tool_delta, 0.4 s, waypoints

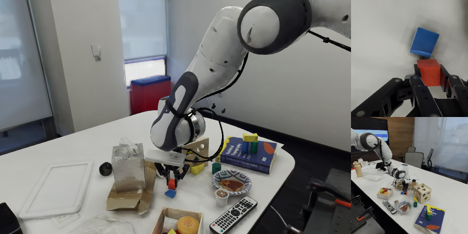R -25 568 759, -1 100 0, -94 0 33, 29. Camera 599, -1 36 93, 100 2 0

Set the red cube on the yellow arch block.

R425429433501500446471
